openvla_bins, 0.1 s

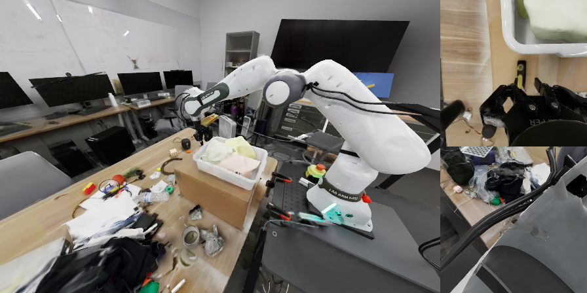R -110 -30 859, 16 86 48, -49 49 -72, 42. Camera 789, 2 -82 -58

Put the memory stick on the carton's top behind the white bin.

123 134 119 128 128 128 108
